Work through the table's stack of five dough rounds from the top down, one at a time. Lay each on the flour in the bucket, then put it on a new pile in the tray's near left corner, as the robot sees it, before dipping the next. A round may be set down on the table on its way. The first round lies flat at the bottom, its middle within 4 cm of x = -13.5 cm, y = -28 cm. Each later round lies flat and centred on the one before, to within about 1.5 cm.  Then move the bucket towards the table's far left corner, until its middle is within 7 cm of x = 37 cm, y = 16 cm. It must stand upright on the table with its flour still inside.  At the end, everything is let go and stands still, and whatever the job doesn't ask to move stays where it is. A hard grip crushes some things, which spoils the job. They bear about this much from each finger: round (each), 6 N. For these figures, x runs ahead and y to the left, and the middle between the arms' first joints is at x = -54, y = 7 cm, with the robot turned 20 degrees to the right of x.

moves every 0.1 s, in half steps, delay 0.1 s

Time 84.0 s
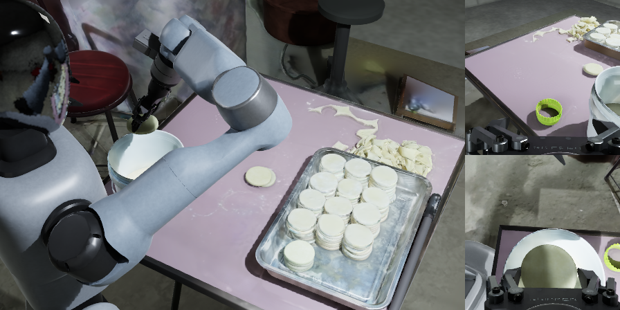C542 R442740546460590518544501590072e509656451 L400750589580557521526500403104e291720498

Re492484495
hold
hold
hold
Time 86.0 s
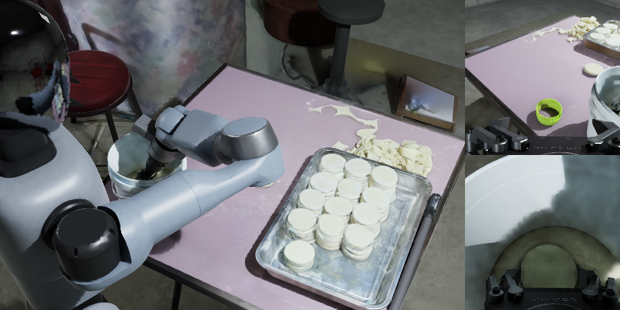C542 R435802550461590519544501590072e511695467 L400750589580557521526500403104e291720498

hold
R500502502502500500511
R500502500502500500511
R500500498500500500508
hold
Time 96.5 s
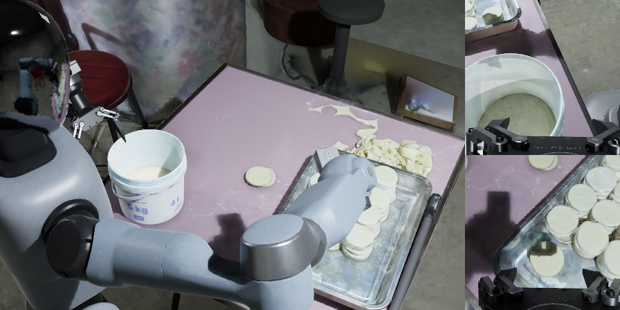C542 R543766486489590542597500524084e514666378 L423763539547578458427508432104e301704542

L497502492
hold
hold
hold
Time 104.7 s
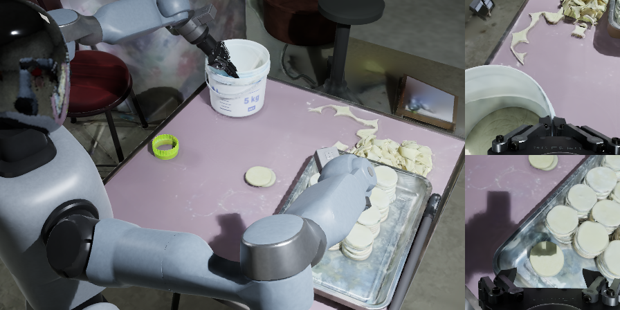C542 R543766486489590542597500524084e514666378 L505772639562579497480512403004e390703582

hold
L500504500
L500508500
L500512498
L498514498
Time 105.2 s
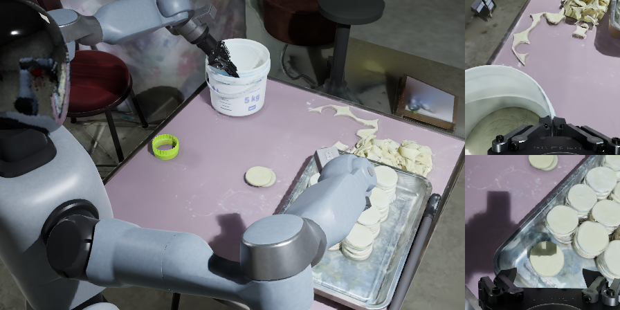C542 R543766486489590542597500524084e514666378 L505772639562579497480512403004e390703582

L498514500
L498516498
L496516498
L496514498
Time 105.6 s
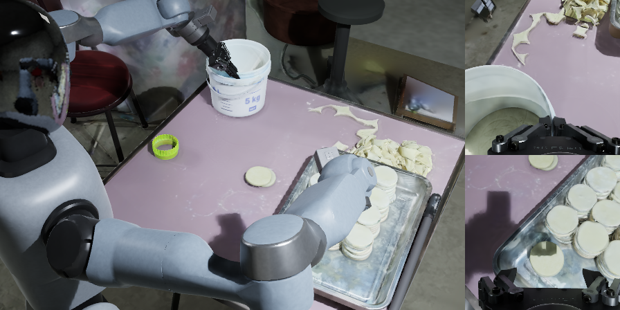C542 R543766486489590542597500524084e514666378 L506773639562578497480513403004e391704582

L496512498
L494512499
L494512497
L494512497
L496510498
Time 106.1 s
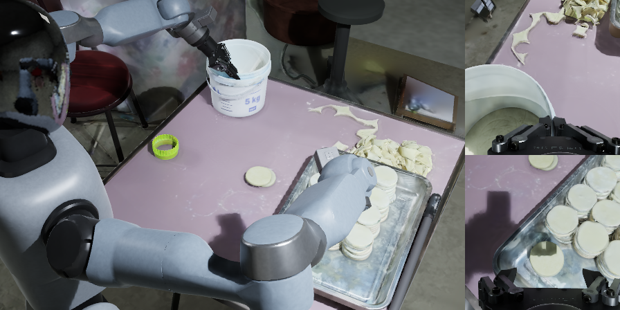C542 R543766486489590542597500524084e514666378 L506774639562578497480512403004e391704582

L496508500
L496506500
L496504500
L498504500
L498504500
L498504500
L498504500
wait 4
L498502500500498500540
L498502500500498500540
L502498498500500498540
L506490499500502498529
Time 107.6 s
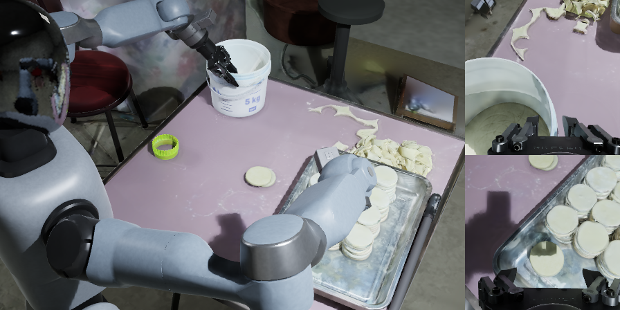C542 R543766486489590542597500524084e514666378 L504776639562579497481512403037e390705582

L504492498500500498516
L502494502500500500508
hold
hold
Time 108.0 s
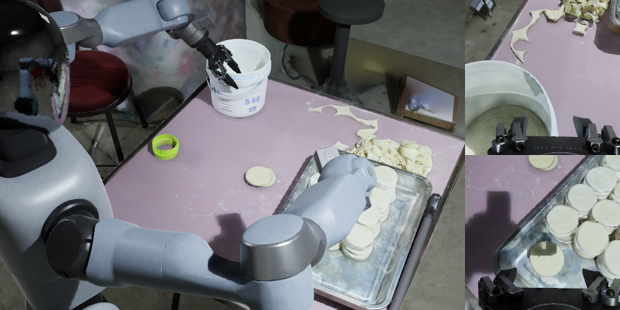C542 R543766486489590542597500524084e514666378 L505775639562578497481512403059e390704582

hold
hold
L490488499
L480476500
L466456498
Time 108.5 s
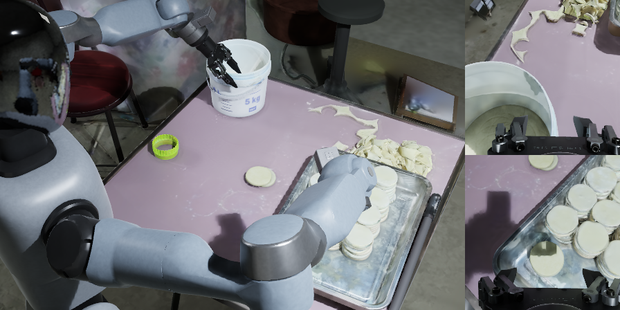C542 R543766486489590542597500524084e514666378 L504773639562578497481512403060e389703582

L461444492
L462440478
L466444462
L471448449
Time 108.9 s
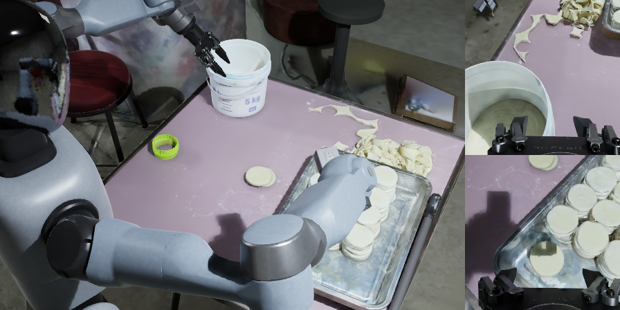C542 R543766486489590542597500524084e514666378 L495762638562579497481511402060e377699583

L474448441
L479450437e438472493
L478452441e445470492
L486474464
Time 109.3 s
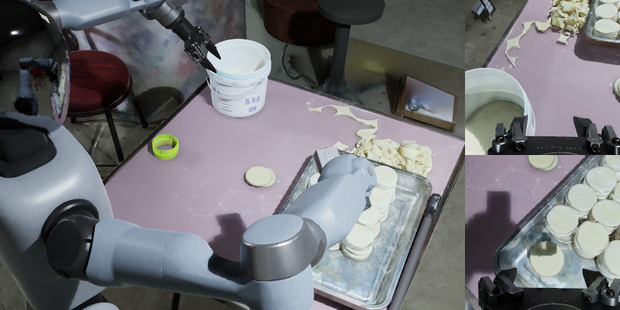C542 R543766486489590542597500524084e514666378 L489752628562578497481512402060e365695583

L498492486
L503502494
hold
hold
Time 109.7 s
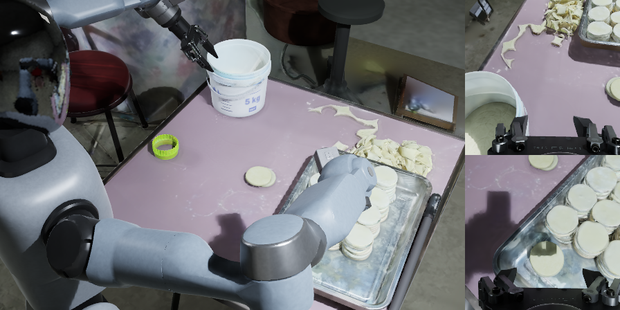C542 R543766486489590542597500524084e514666378 L487750625562578497480512403060e362693582

hold
hold
hold
hold
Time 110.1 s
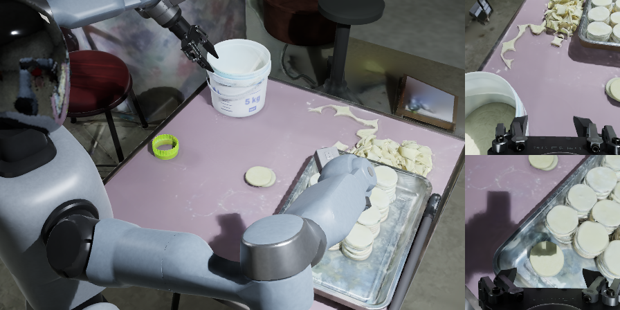C542 R543766486489590542597500524084e514666378 L488750625562578497480512403060e362693582

hold
hold
hold
hold
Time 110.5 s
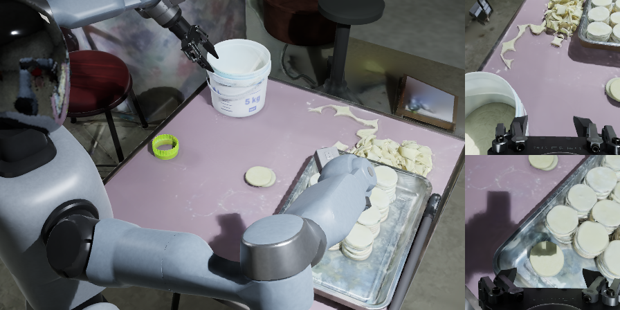C542 R543766486489590542597500524084e514666378 L488750624562578497480512403060e362693582

hold
hold
hold
hold
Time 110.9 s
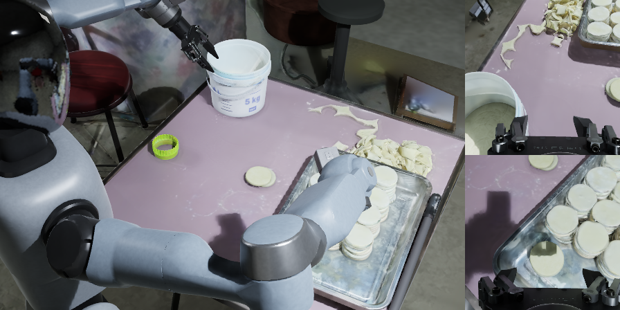C542 R543766486489590542597500524084e514666378 L488750624562578497480512403060e362693582

done
